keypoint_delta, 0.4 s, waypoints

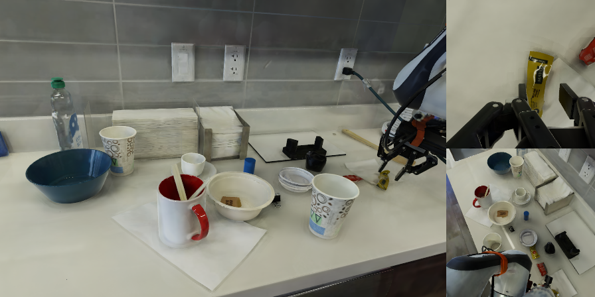R 479 363 659, -12 97 23, -83 -22 51, 42. Camera 407, 3 44 90, 100 -7 0

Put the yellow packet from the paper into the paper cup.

R498525500507502499501500505
